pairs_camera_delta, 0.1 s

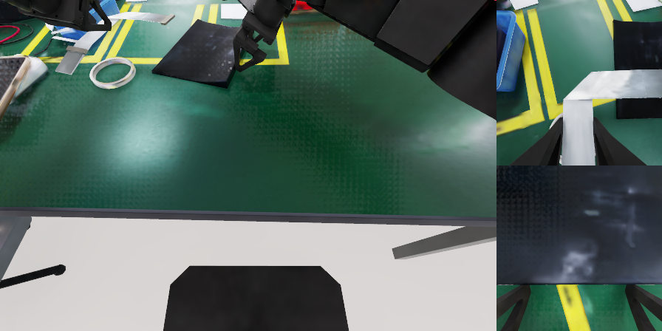R -4 -254 496, -43 35 83, 27 -83 49, 100. L -279 -265 409, 18 -15 97, 96 25 -14, 31. Base. Camera 321, 0 -50 -87

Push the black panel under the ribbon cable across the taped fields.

R: position x=-6 y=+0 z=+1 rotation rx=+0.1 ry=+0.0 rz=+0.0 grip=+1 | L: position x=+0 y=+0 z=+0 rotation rx=+0.0 ry=+0.0 rz=+0.1 grip=-4 | base forward=+0 left=+0 turn_left=+0.0
